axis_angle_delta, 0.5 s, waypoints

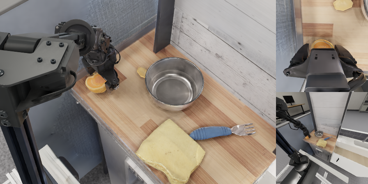R 237 196 32, 11 10 -99, 3 -99 -10, 51. Camera 21 -166 620, 36 41 -84, 75 -66 0

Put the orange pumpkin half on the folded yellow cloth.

position: 0.0 0.1 -0.6; rotation: -0.88 0.36 -0.32 0.7; gripper: 0.0
